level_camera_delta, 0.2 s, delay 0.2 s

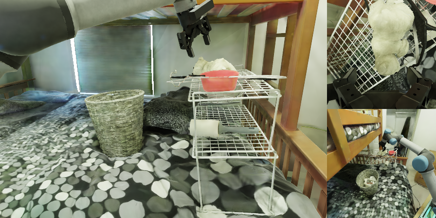R 136 40 866, 37 89 28, -70 46 -54, 85. Camera 511, 0 30 95, 100 1 0

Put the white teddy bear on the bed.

R496514502498498503500
